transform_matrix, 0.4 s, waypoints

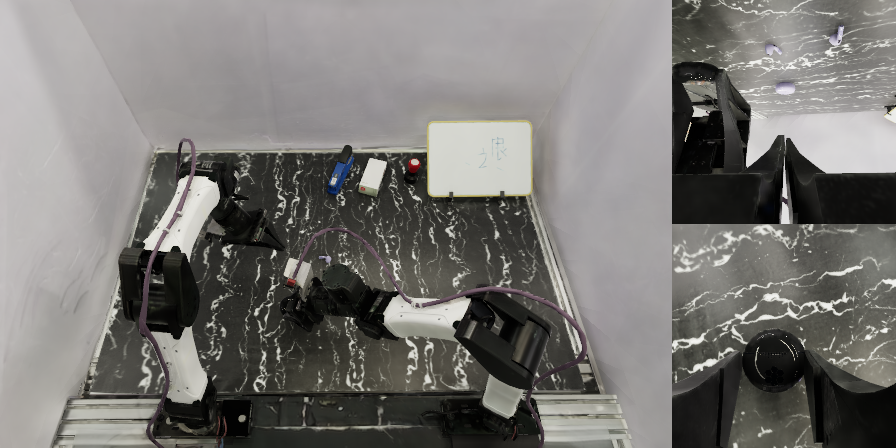R 223 126 91, 25 88 -41, 96 -28 -2, 49. L 334 157 162, -13 -46 -88, 97 -25 -1, 0. Camera -123 31 975, 53 -1 -84, -1 -100 0
right matrix: 0.136 0.958 0.251 0.223 0.391 -0.285 0.875 0.126 0.910 -0.021 -0.413 0.091; gripper: 0.049
left matrix: 0.216 0.968 -0.128 0.334 0.849 -0.251 -0.465 0.157 -0.482 -0.009 -0.876 0.162; gripper: 0.000

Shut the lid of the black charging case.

right matrix: 0.195 0.945 0.263 0.212 0.575 -0.327 0.750 0.125 0.795 0.005 -0.607 0.051; gripper: 0.038
left matrix: 0.219 0.969 -0.117 0.334 0.851 -0.248 -0.462 0.157 -0.477 0.002 -0.879 0.165
